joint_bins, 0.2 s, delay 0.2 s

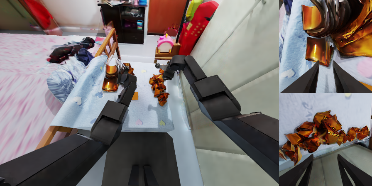R joints -41 17 26 -61 -14 57 73, 654 -183 130, 24 5 -97, 92 -32 21, 57. L joints 23 7 -17 63 -37 23 -74, 627 175 93, 42 58 -70, 13 -80 -58, 32. Torso joints 136. Base. Camera 219 24 621, 50 -1 -87, 0 -100 1

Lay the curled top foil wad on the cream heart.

131 130 124 123 124 125 131 147 128 126 128 128 128 128 128 83 128 128 128 128
